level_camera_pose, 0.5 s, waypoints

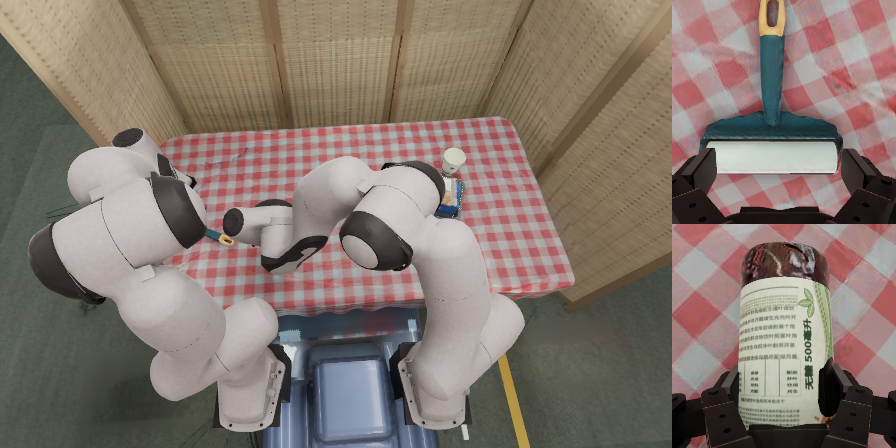R -153 1084 522, 30 90 30, 71 0 -71, 55. L -471 976 563, 0 100 -1, -38 -1 -92, 85. Camera 1120, 0 88 47, 100 0 0
R462771381530590530571500429055 L382744391500600499462499408085

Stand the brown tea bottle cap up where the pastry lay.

R462772380530591530571500429015 L383744390500600499462499408085
